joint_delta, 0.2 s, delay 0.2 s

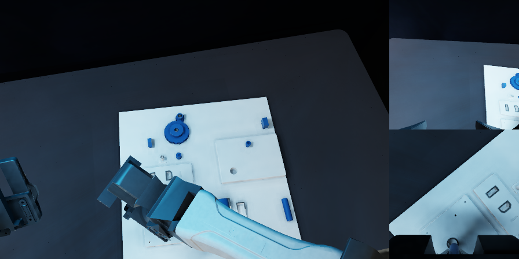R joints 44 109 81 -42 0 0, 279 21 61, 23 22 -95, 70 -71 0, 13. L joints -1 71 72 -41 0 -1, 339 247 244, 77 -1 -64, 0 -100 1, 73. Camera 152 -4 769, 41 -10 -91, -23 -97 0

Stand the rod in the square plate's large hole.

R500513501500498504487
